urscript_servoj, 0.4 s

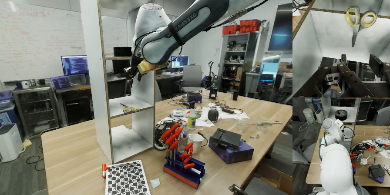R joints -20 4 28 -114 -28 150 25, 697 64 501, 58 -16 -80, 2 98 -18, 40. Camera 82 436 628, 78 -56 -29, -58 -81 0
servoj([-0.3459, 0.0631, 0.4819, -1.9953, -0.4932, 2.6101, 0.4371])
rq_move(130)

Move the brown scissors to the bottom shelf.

servoj([-0.3491, 0.1569, 0.4429, -2.0740, -0.5417, 2.8390, 0.4843])
rq_move(128)
